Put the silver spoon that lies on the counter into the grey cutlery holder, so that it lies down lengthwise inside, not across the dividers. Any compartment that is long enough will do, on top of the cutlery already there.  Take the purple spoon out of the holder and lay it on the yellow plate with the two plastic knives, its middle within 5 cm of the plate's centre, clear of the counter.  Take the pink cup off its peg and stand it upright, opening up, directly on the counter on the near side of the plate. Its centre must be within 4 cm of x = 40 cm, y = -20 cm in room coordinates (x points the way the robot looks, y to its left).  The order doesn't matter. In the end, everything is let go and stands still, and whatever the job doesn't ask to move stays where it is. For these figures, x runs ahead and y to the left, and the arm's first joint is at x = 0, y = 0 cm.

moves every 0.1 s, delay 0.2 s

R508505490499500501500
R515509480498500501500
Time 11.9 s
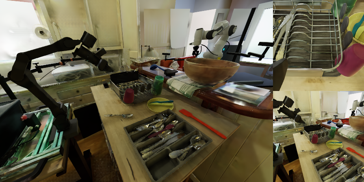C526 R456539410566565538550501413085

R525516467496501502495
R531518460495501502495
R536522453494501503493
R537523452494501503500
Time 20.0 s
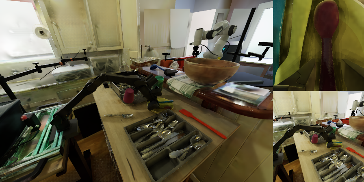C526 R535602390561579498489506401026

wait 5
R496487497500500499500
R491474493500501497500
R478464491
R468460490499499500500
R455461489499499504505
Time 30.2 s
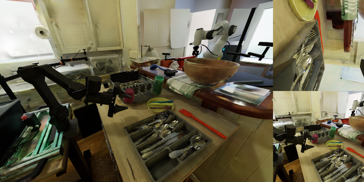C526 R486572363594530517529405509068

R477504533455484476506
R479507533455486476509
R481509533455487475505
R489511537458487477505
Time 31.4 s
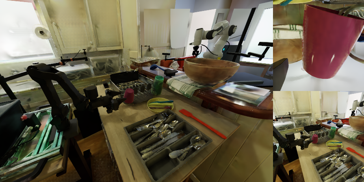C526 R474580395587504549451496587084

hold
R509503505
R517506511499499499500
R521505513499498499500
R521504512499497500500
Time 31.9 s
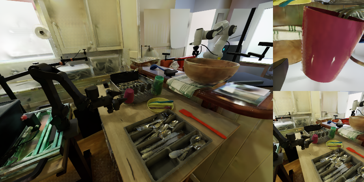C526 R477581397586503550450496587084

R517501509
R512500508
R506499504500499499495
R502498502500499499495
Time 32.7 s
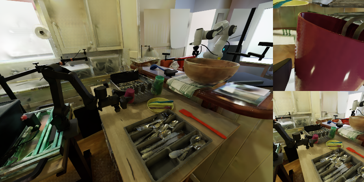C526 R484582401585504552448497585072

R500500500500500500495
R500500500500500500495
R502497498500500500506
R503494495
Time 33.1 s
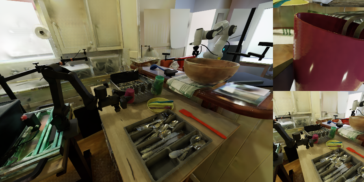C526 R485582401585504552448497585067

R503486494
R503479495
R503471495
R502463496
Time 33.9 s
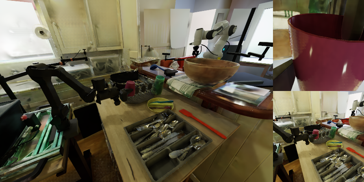C526 R486565398586503552448497586065

R500489498
R500497500
hold
hold
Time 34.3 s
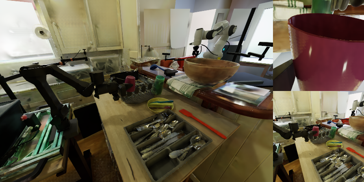C526 R487558397587503550450497587065

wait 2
R503501494509502505500
R505502488519504509500
R508502480533505515500
R509503476541506518500
R510504473547507521500
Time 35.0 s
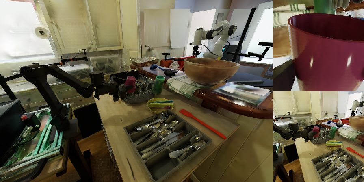C526 R489558393589502546457471585065

R511504474548507521500
R509506476548507521500
R507509478549508521500
R502514484549508520500
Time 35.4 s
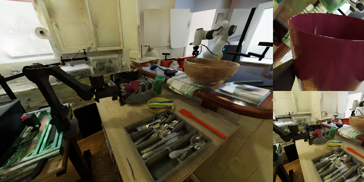C526 R492560384593502537479420556065

R498518488549508519500
R496519490549508518500
R496519491550508518500
R497519491550508518500
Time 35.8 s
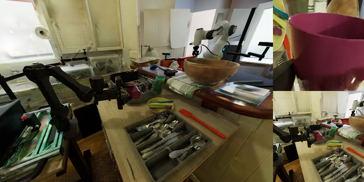C526 R493565377596507527509401493065

R497520492549508518500
R496527492550509516500
R496535493550510515500
R496541495547509513500
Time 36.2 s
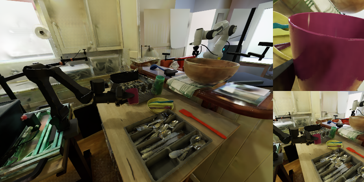C526 R491574373596516521526440424065

R497543496543509511500
R498537498527506507500
R499531499512503503500
R499521500
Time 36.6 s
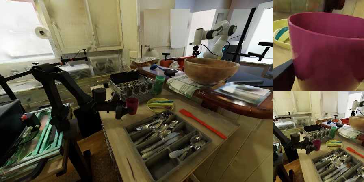C526 R490588371596520518520491402065

R499515500
R499507500
R500503500
hold
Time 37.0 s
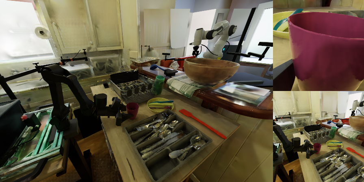C526 R490596371596521517518497402065

hold
R500501500500500501522
R500500500500500500522
R499500500500500500513
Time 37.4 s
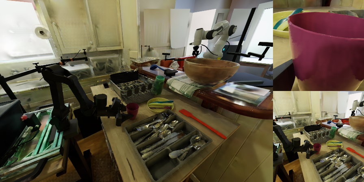C526 R490596371596521517518497402069

hold
hold
hold
hold
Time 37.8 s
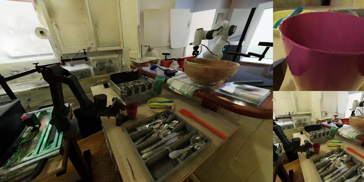C526 R490596371596521517518497402086

hold
R491493498501501503500
R483486497503502506500
R479478496502504511500
R479471497501504513500
R481464496499504515500
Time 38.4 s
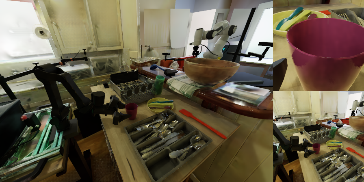C526 R484590370595527516516501401086

R482459496498503516500
R486464497498503514500
R488474498499502511500
R494487499499501505500
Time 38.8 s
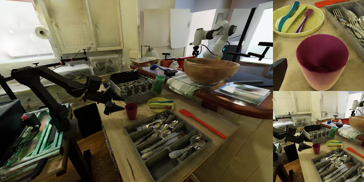C526 R477576369587548511511501401086

R498496499
hold
hold
hold
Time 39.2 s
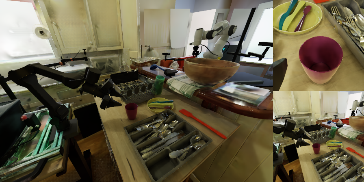C526 R476573368585551509510501401086

hold
hold
hold
hold
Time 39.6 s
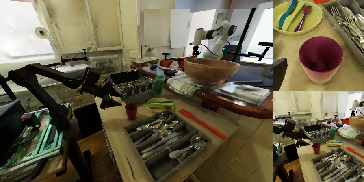C526 R476573368585551509510501401086

hold
hold
hold
hold
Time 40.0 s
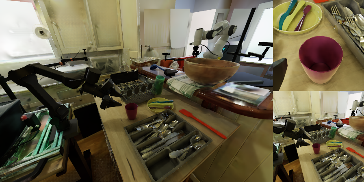C526 R476573368585551509510501401086

hold
hold
hold
hold
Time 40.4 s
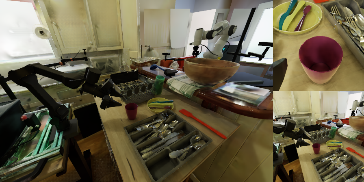C526 R476573368585551509510501401086

done
